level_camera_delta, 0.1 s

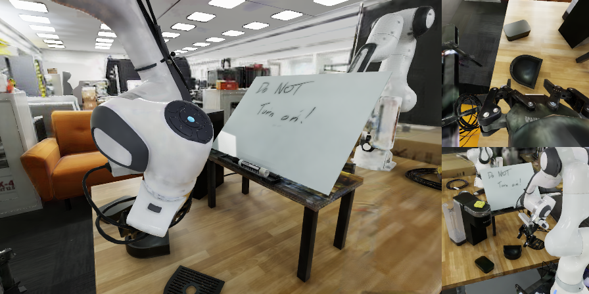R -161 324 440, -35 82 46, 80 1 60, 88. Camera 405, 0 28 96, 100 0 0

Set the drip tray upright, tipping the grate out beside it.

R502499500500500500501
